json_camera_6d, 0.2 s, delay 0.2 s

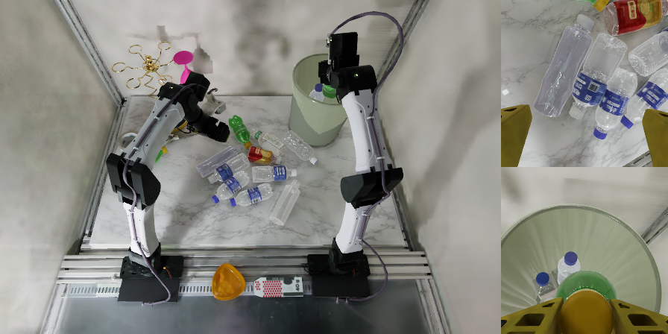R 257 -300 841, 18 -42 89, 98 -3 -21, 29. L -124 -109 929, 32 32 89, 85 32 -42, 80. Camera 965, 1 -50 -87
{"right": {"position": [0.257, -0.300, 0.841], "rotation": [-0.112, -0.907, -0.406, 0.977, -0.026, -0.211], "gripper": 0.029}, "left": {"position": [-0.124, -0.109, 0.929], "rotation": [0.423, -0.889, 0.172, 0.849, 0.323, -0.419], "gripper": 0.080}}

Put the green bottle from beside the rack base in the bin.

{"right": {"position": [0.282, -0.304, 0.894], "rotation": [-0.052, -0.944, -0.325, 0.974, 0.023, -0.223], "gripper": 0.022}, "left": {"position": [-0.141, -0.092, 0.949], "rotation": [0.537, -0.824, 0.179, 0.791, 0.418, -0.447], "gripper": 0.081}}
